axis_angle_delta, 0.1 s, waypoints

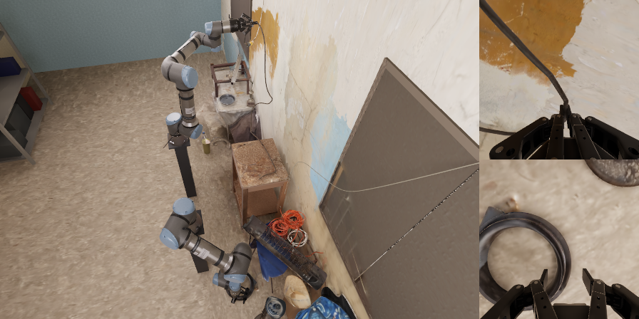R 216 -652 56, 1 0 -100, -50 -86 0, 63. L 631 579 1478, 100 -5 4, -2 41 91, 8. Camera 125 -1174 2312, 14 62 -77, 97 -22 0

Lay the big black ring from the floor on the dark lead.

right position: -0.1 0.0 -1.1; rotation: 0.68 0.73 0.11 0.4; gripper: 6.3
left position: -0.1 0.0 -0.1; rotation: -0.06 -0.64 0.77 0.4; gripper: 0.0
